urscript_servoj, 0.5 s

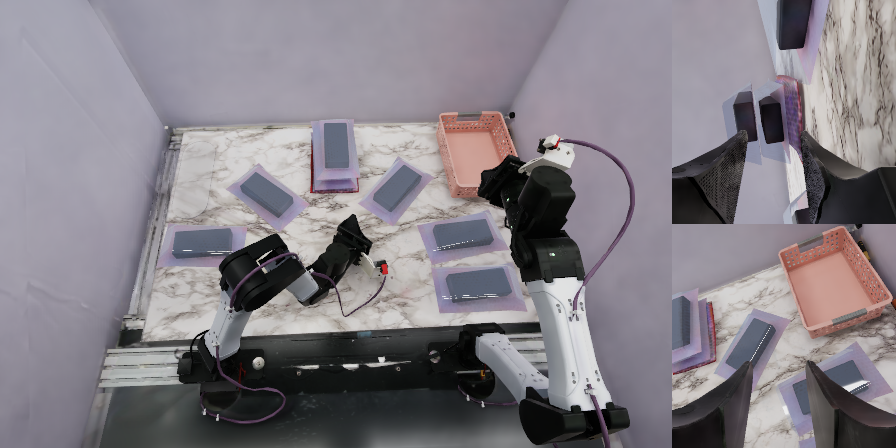R joints 2 50 65 -29 12 17, 297 -317 348, 96 -17 -24, -23 -94 -25, 43. L joints -55 119 41 66 -19 85, 344 -37 67, 78 -59 -20, -18 9 -98, 42. Camera -148 45 959, 49 -3 -87, -4 -100 1
servoj([0.0264, 0.8715, 1.1386, -0.5067, 0.2057, 0.3030]) # right
rq_move(129) # right
servoj([-0.9628, 2.0835, 0.7241, 1.1547, -0.3253, 1.4755]) # left
rq_move(131) # left

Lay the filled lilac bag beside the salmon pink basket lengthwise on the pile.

servoj([-0.1175, 0.9197, 1.2801, -0.6545, 0.0702, 0.0749]) # right
rq_move(128) # right
servoj([-0.9478, 2.2528, 0.8839, 1.2094, -0.2748, 1.5270]) # left
rq_move(127) # left
